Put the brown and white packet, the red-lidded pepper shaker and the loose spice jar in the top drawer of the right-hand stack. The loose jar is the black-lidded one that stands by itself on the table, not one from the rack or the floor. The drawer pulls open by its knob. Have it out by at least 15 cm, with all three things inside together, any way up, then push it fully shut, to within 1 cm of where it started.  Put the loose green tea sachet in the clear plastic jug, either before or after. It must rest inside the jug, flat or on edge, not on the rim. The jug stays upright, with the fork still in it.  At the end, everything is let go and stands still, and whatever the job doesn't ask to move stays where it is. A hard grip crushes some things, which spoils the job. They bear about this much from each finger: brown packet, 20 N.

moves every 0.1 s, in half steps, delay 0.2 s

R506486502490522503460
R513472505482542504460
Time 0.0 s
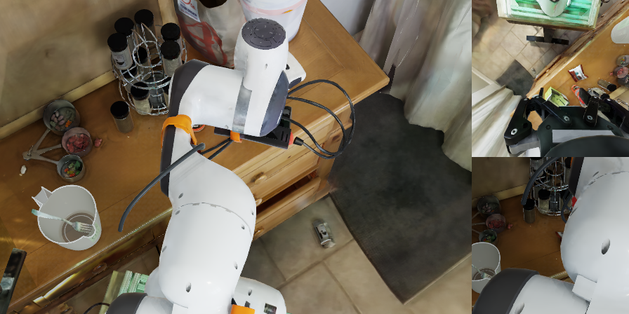C566 R505785395495600503402495519087e482702278

R544490518471562509460
R574514535468570512460
R595542556464576517460
R601560568464578523460
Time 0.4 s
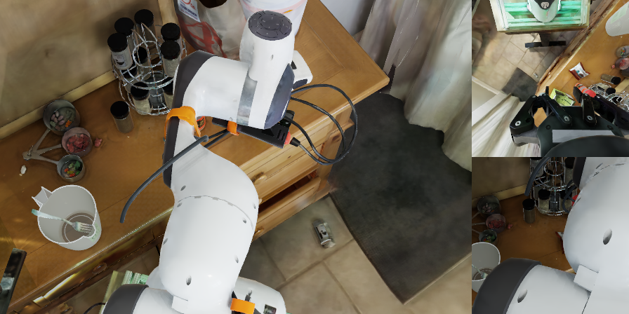C566 R510784395493600497409496542053e483700284

R599564580465578528460
R591562588466578530467
R584556598469578532477
R576552606471578532487
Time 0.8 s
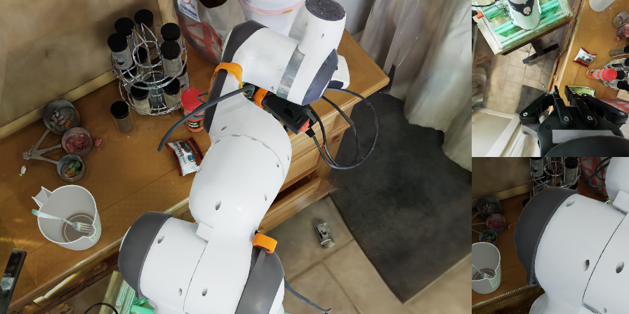C566 R524793403479597487432495573012e490698306

R572550624475576534500
R569550638479576535500
R561548654483572536500
R552546663485570535500
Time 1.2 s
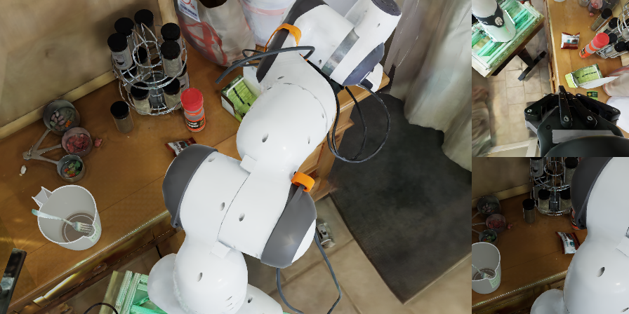C566 R535802418460591490466496594000e502702328

R538542671489568536500
R529536674492566535500
R514548667496564535500
R504560659498564535500
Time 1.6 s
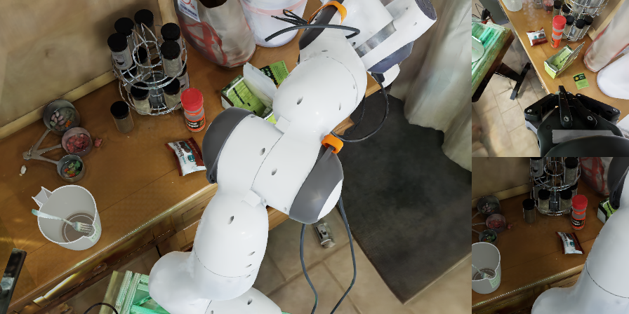C566 R540810440444583504502496600000e513712346

R489586630499550527500
R479604605500536519500
R474598571500522513500
R475584553499516508500
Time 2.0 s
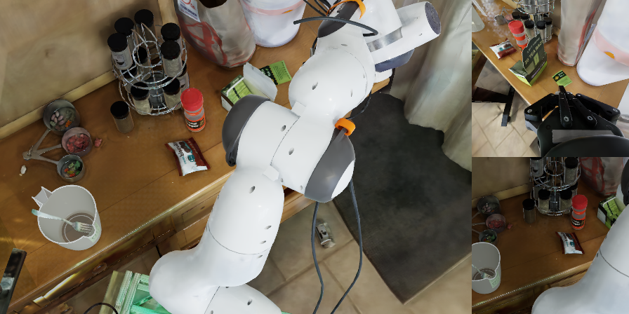C566 R538823459436574520528499596000e519722357

R485546535501512504500
R495516526501508503500
R501496520501506503500
R505488517502506501500
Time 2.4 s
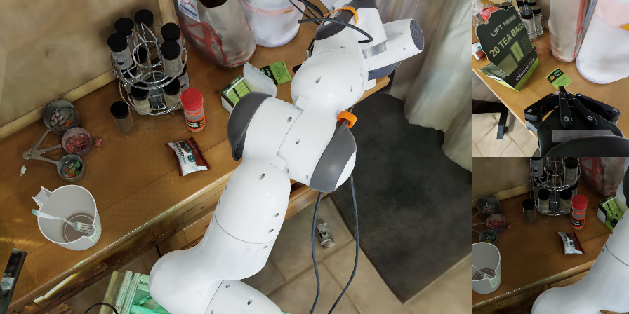C566 R535835463435573522533501595000e520727362

R505488517501506503500
R503490514501506503500
R502492511
R502496507
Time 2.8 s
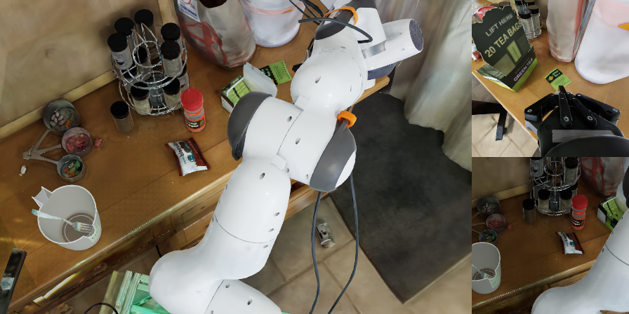C566 R535834464435572523534500594000e520728362

R501498504
hold
hold
hold
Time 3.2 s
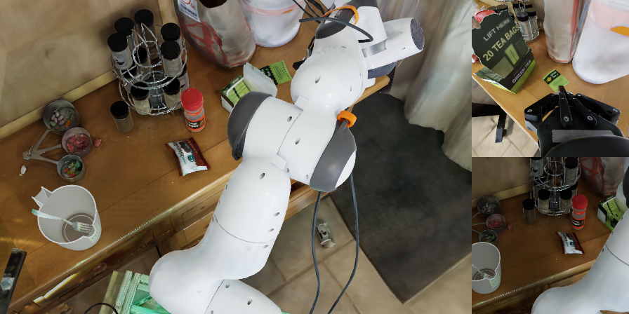C566 R535833465435572524535500594000e520728362

R487518506
R475532510
R461548514
R454558515
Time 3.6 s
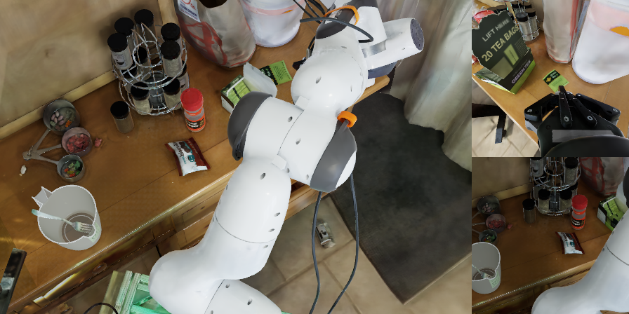C566 R534834466435572525535500594000e520729362

R458552510
R466542505
R477528500
R484518498
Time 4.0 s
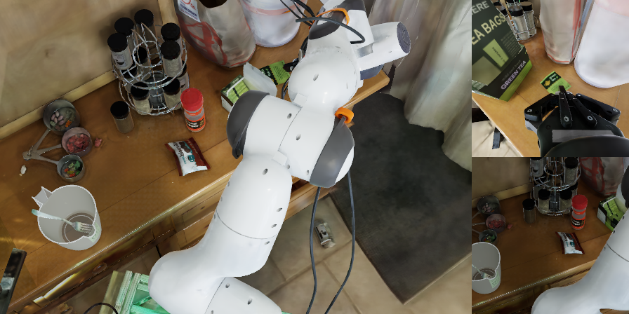C566 R528841469434571524536501593000e520731365

R486514497
R486514497
R487512495
R490510492
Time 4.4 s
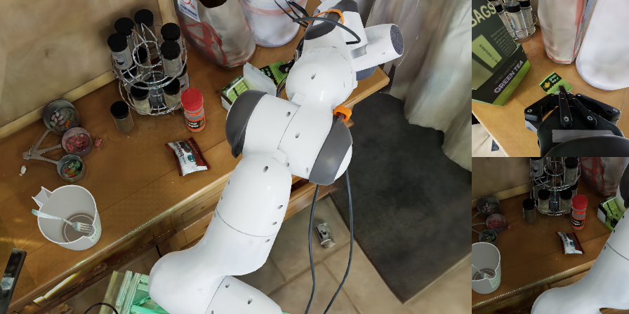C566 R527843470434571525536501593000e520732366

R505508481
R520506469
R532504458
R541504451
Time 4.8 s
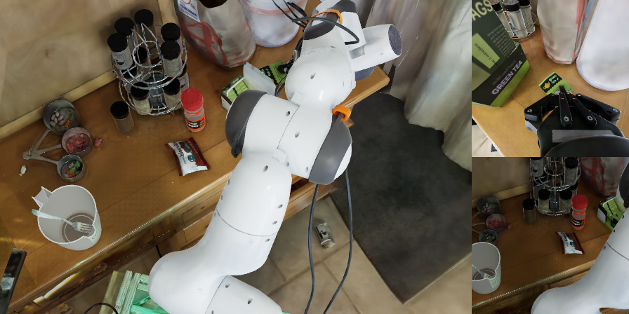C566 R527844470434571525537501593000e520733366

R544502444501494496500
R542502437501494498500
R542502432499492497500
R540502430499492497500
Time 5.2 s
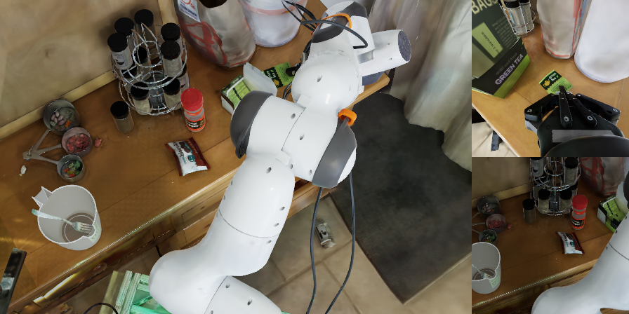C566 R533844467435571527538500592000e522732365

R539502427499492497500
R537502426499490497500
R523502436499490497500
R511502446497490497500
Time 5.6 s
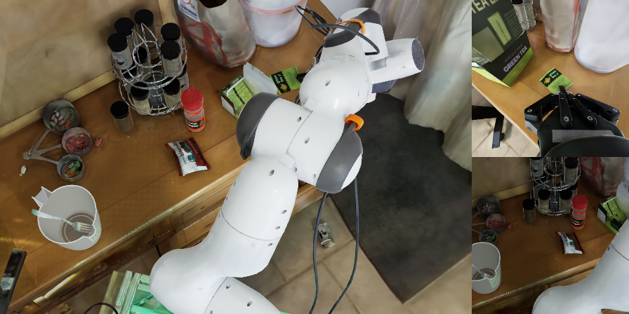C566 R540844462435571528539500592000e524732363

R499502455498490495500
R495502460498490495500
R495502462498490495500
R495502462498490495500
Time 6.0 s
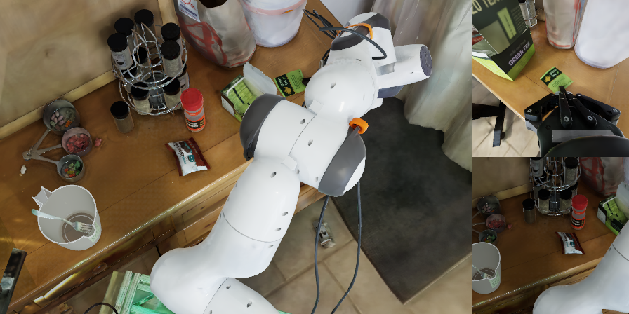C566 R542844460435570528539500592000e525731362

R494502464497490497500
R495502473497494497500
R495504483
R498504495
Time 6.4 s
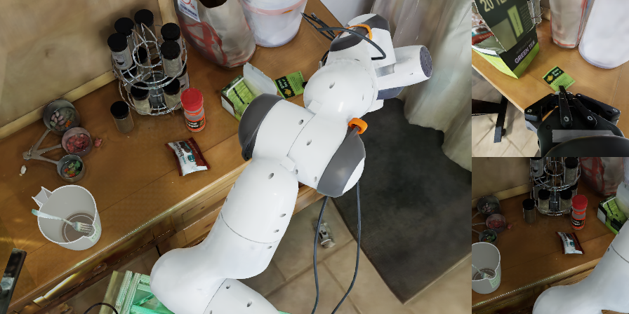C566 R542844456435572525536499593000e524730361

hold
R501502504
R500502506
R500502506
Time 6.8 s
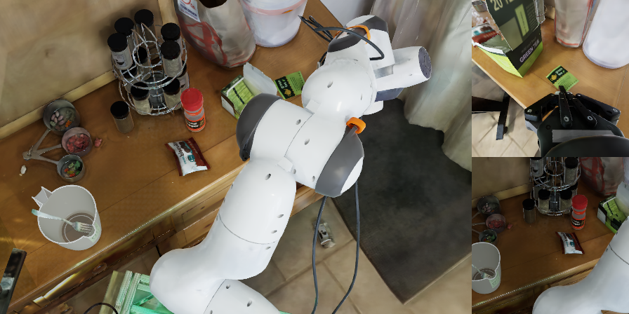C566 R541844455435572524535500594000e523729361

R500502506
R500502506
R500502506
R500502506
R500502506
R502490505499486497500
R503478503499474496500
R505468508498462495540
R509460516498454493540
R512468532500450494540
R510478544501446492540
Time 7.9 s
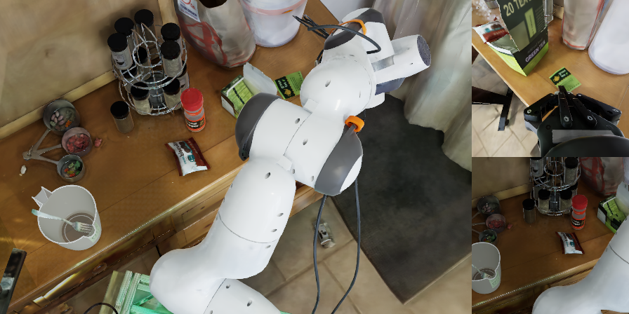C566 R540841454435575513520501598012e523731363

R510496548502438490540
R512508549502430488540
R511518546503432491540
R510524542505438491531
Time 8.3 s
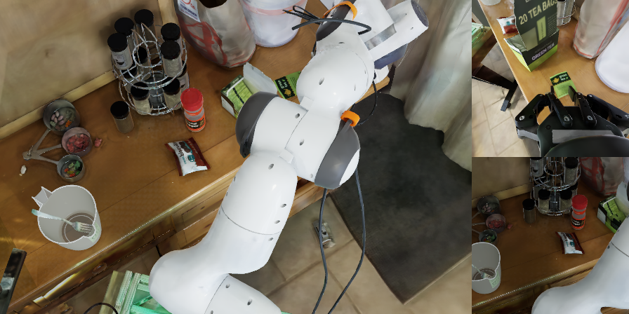C566 R540838457438578493490501600050e523739368

R506530530506458496521
R501532520504476499512
R497526509504488501500
R495518502503494503500
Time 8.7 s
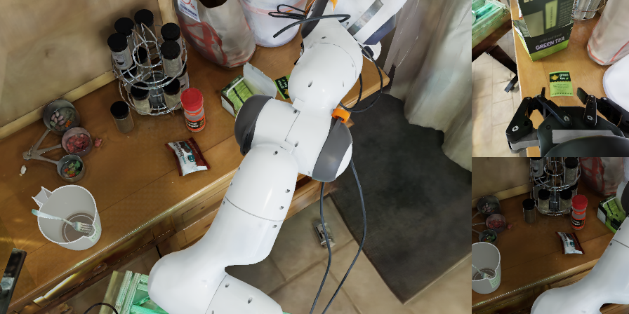C566 R539843461446581479466502594082e523751375

R495510502
R495508502
R497504503
R498502506
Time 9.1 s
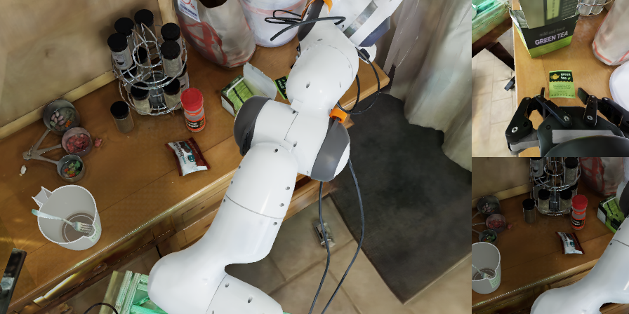C566 R537847461445581477464502593082e523754376

R500498506
R500498506
R500498506
R500498506
R501498504
R501496503
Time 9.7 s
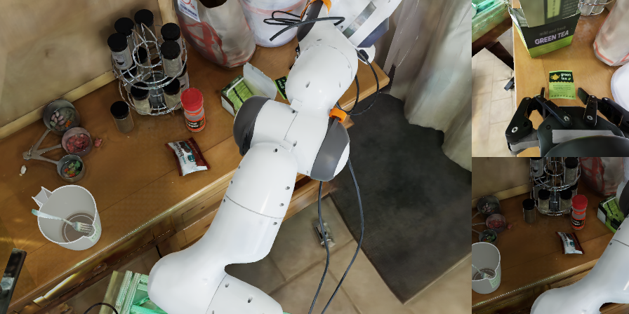C566 R537847461446581477463501593082e523754376

hold
R503496499
R501496498
R501496498
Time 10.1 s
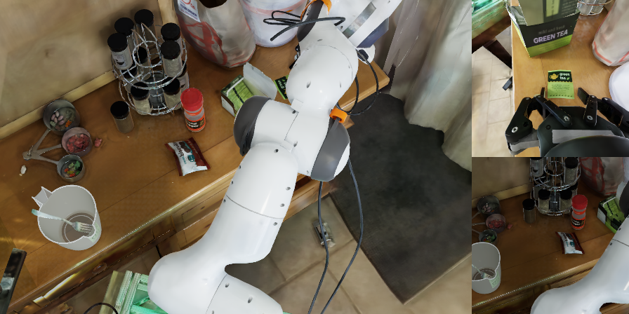C566 R537847461445581479463500593082e523754376

R501496498
R501496498
R501496498
R500496500
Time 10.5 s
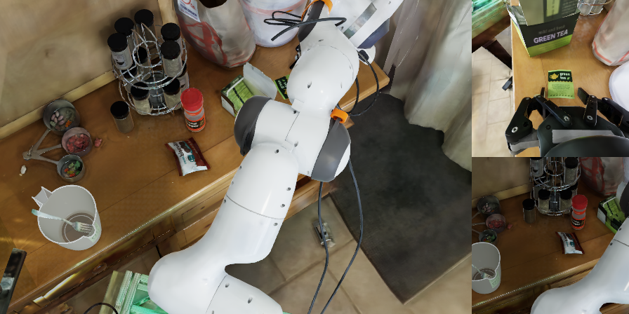C566 R537847461445581479464500593082e523754376

hold
hold
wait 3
R499500497500500500464
R499500497500500500464
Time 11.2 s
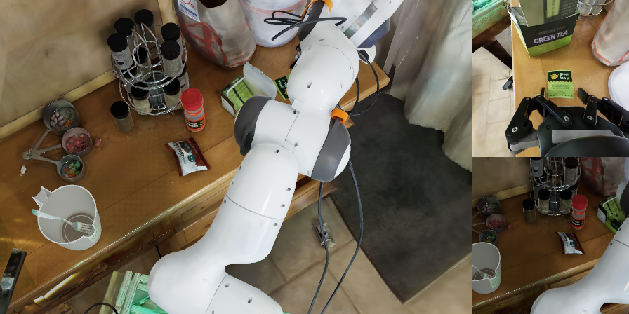C566 R537847461445581479464500593082e523753376

R499500497500500500466
R499504497498500499477
R501506498498500499482
R501504498498500499482
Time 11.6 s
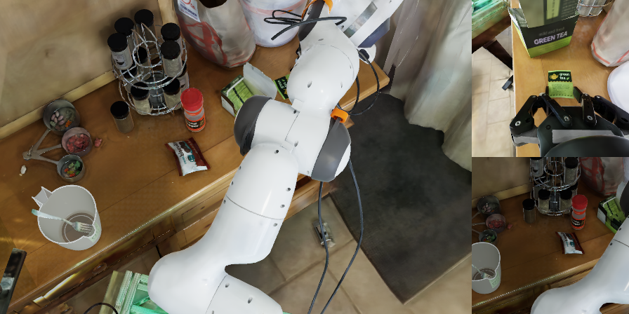C566 R537846461445581479464500593063e523753376

R500504500498500499482
R500504500
R504482495
R505458491
R514420479
R522382468
R530348453
R531328443
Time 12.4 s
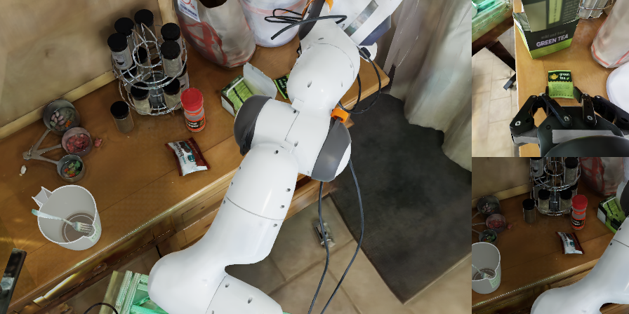C566 R538840460446581478463500593063e523749374

R515324429
R498328418
R464354411501484496490
R438378405503468491490
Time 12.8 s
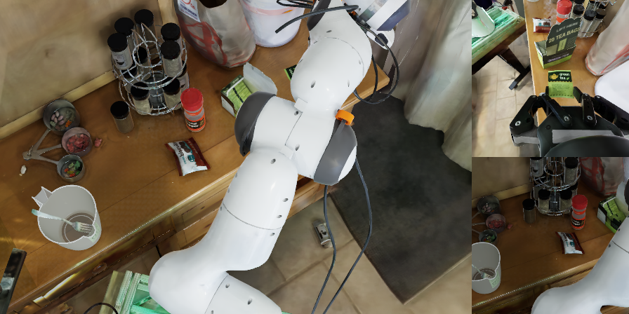C566 R543816453446581479463500593063e522736367

R406414402508448484490
R380438401511434481490
R361466403518428481490
R354486405521428482490
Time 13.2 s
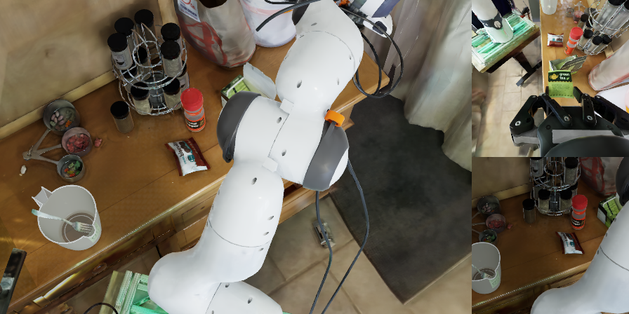C566 R533801441457585469444502583063e513720357

R353496400523430485490
R358502398524430487490
R362502399527432491490
R366500400529432491490
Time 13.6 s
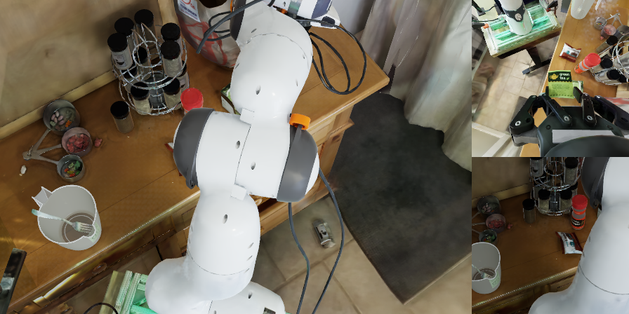C566 R510799429477590464418502557063e499707342

R367498403531432492490
R371494404530432494490
R370492406533432497490
R371490409532430499490
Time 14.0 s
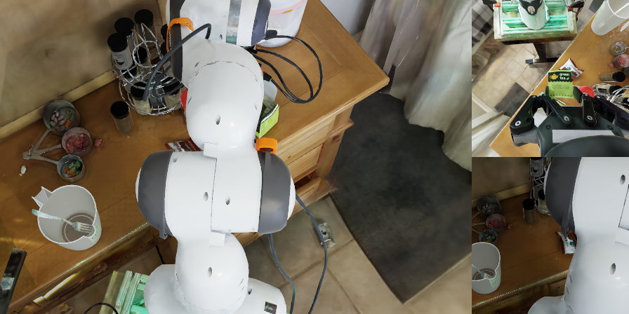C566 R488800416493595468403501524063e489699323

R371490409535428502490
R369488410535426504490
R364486411535424510490
R360484411533424514490
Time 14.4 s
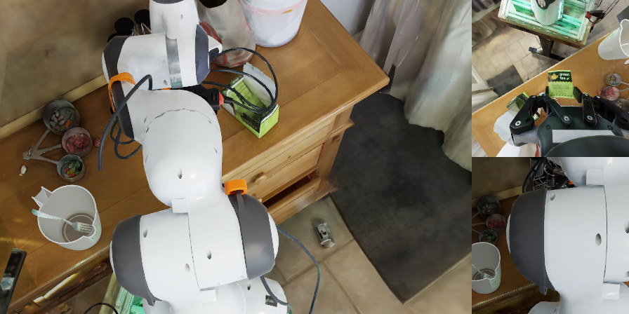C566 R467800402504598480401502486063e485697303

R356482410531424520490
R355482412530424522490
R354480411529424525490
R354478411526422528490
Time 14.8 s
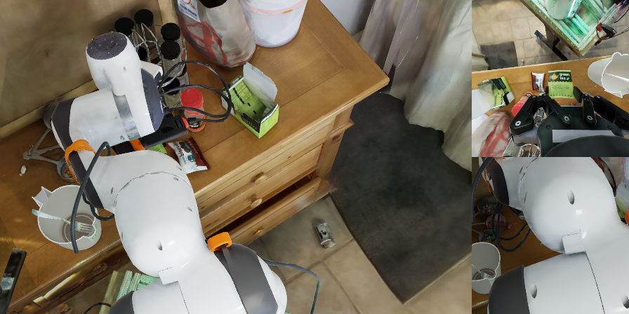C566 R446800388505600496414502448063e487700284

R352476410523422532490
R350476410520422533490
R356476416516426531490
R361476420512432532490
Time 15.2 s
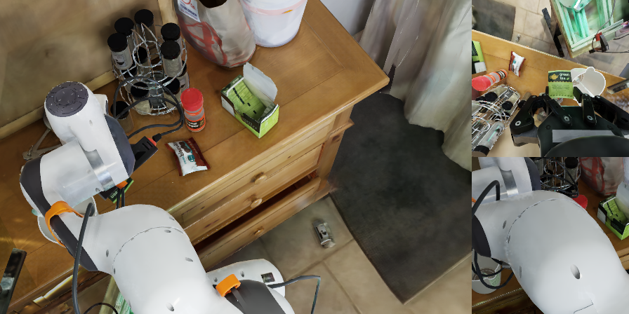C566 R425799373494600506442501418063e495704274

R389492443507444528490
R414506461504456525490
R444508484502474518490
R463502497499486515490
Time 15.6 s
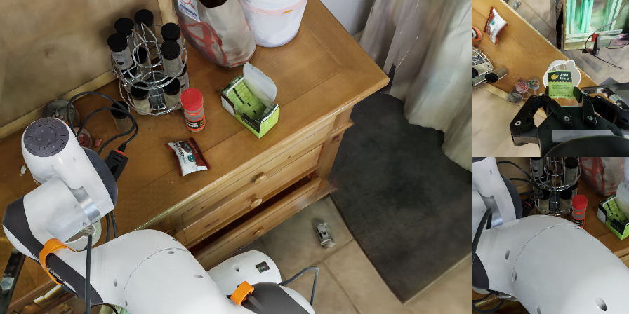C566 R409799362481598508471502404063e502705273

R471494504498494512490
R472488507496498511490
R472484507496500511490
R470484506496500511490
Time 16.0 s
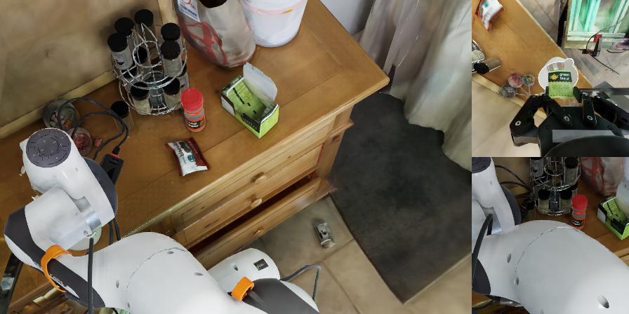C566 R408801360479598508477503403063e503705273

R475486506497500509490
R480488503
R487492502
R493496502
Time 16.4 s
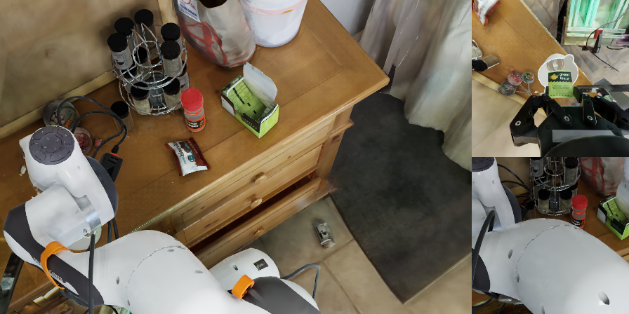C566 R405799361475597507476501403063e503705274

hold
hold
hold
hold
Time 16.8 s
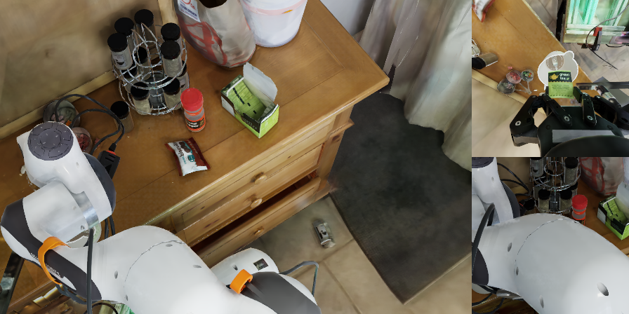C566 R404799361474596506476500403063e502704276

hold
R503518499
R504538501501502498490
R504558501
R506574500
R504580499
R503582497
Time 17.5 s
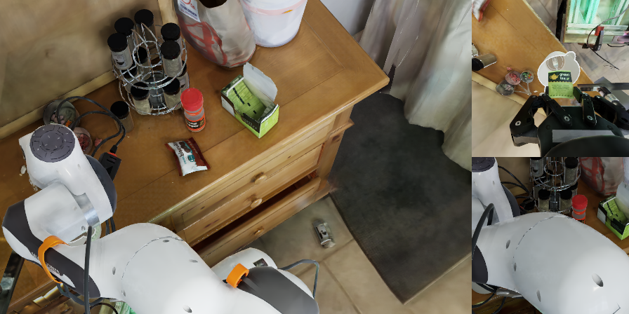C566 R404804362474596506476500403063e500703278

R503580497
R503578497
R503572497
R501566496
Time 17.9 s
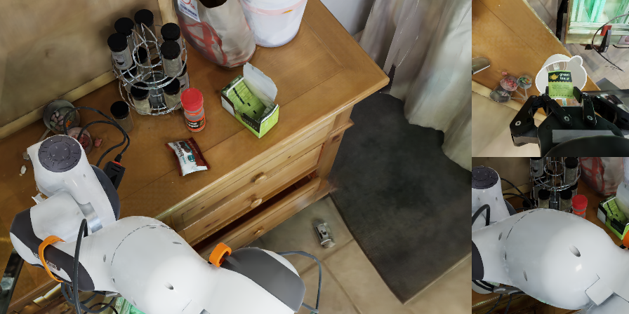C566 R404815362475597506475499403063e496700284

R501554496
R501546496
R501530496
R503518497
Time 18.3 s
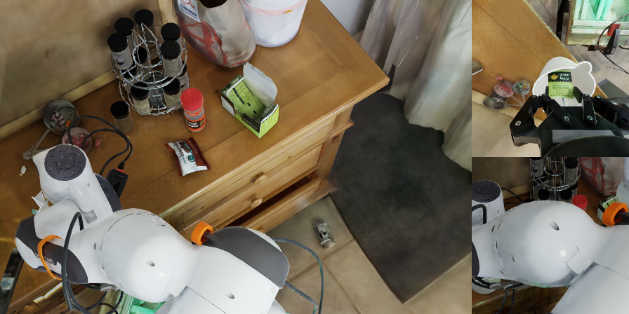C566 R404823362475597506475499403063e492699289

R503510497
R503504497
R503504497
R504504495
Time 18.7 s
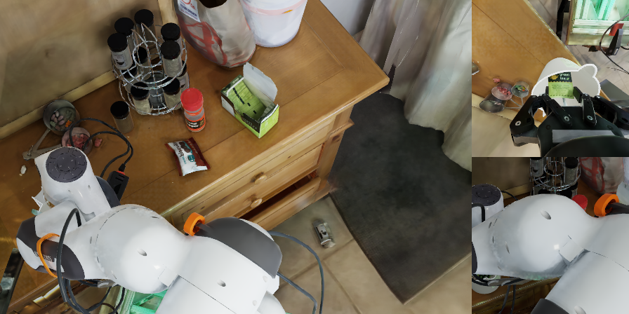C566 R404825362475597506475499403063e491698291

R504504495
R505502498
hold
R504498501
R502496501
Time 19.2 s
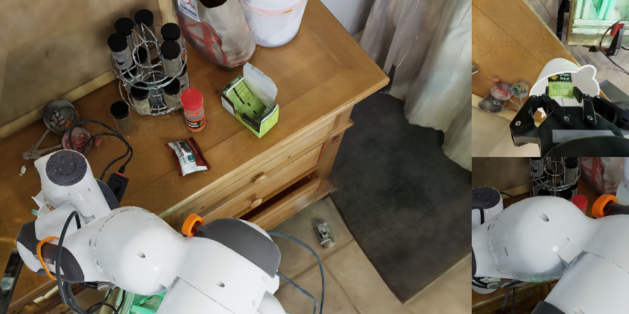C566 R404826361475597506476500403063e491698291

R502496501
R501496503
R503496503
R504498501
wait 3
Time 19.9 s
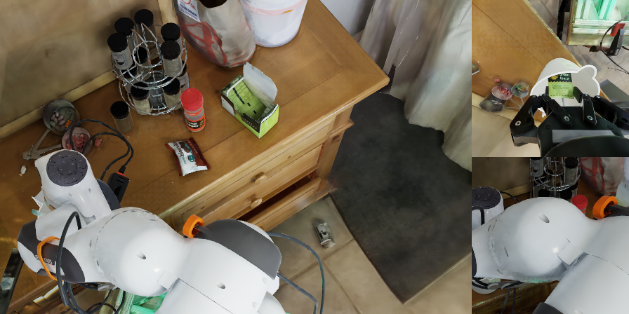C566 R405825362475597507475500403063e491698291

hold
hold
R498500499500500500514
R498500499500500500508
R498500499500500500508
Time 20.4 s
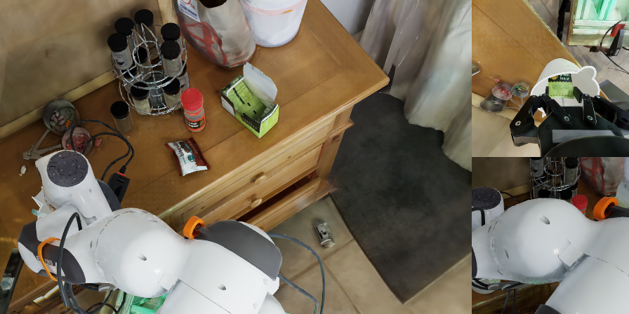C566 R405825362475597507476501403063e491698290

hold
hold
hold
hold
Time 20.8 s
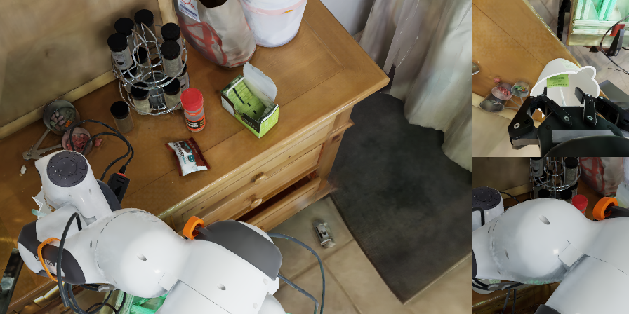C566 R405825362475597507476501403071e491698290

hold
R500474500497506503500
R500448500494510504500
R500422500492516505500
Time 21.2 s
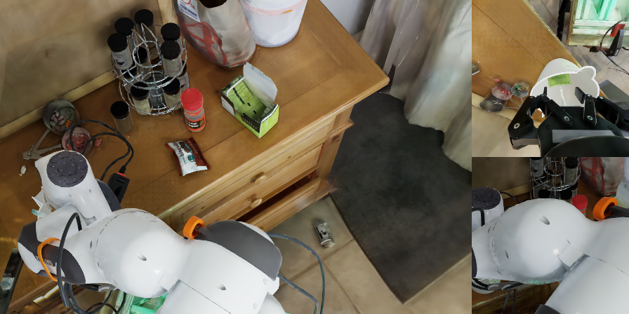C566 R405825362475597507475501403071e492699289

R499402497491518507500
R517410519490522509500
R537428539488522510500
R568458569488524510500
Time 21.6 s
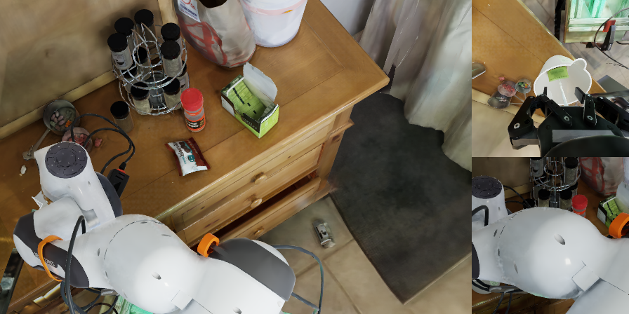C566 R404815362472596506469497405071e496700284

R591482590485526512500
R609500599485524512500
R620512599484522514500
R625520590486522514500
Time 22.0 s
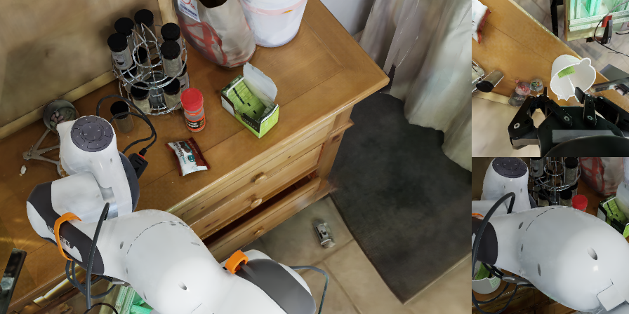C566 R416809375467594506456491411071e499702280

R627526584486522514500
R633532574486520514500
R638536567486520514500
R647542557489518513500
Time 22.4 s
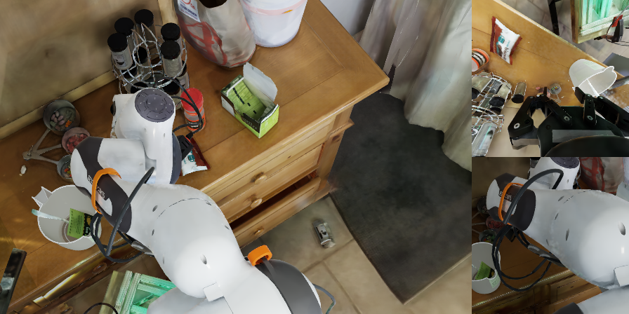C566 R436810389461592507446484418071e499701283

R652546551489518513500
R656550539489516513500e492486559
R661552531489516513500e491486565
R663554520491514514500
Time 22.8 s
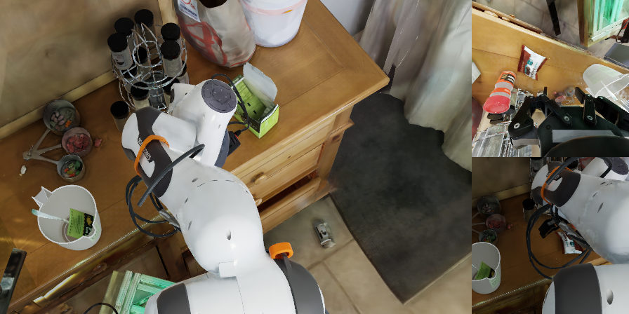C566 R459816397456589509438477425071e499700287

R665556515491514512500
R665558509491514512500
R666560507491514512500
R668562505491514512500
